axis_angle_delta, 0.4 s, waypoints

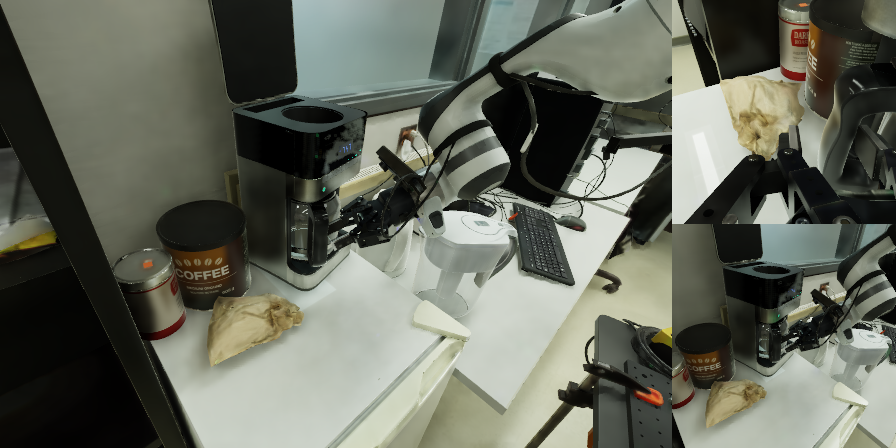R 711 97 158, 55 73 -41, 79 -61 -1, 45. Camera 430 520 523, 46 -70 -55, -80 -59 8

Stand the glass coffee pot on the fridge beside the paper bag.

position: 2.0 1.0 -1.6; rotation: -0.77 0.37 -0.52 1.1; gripper: 4.5
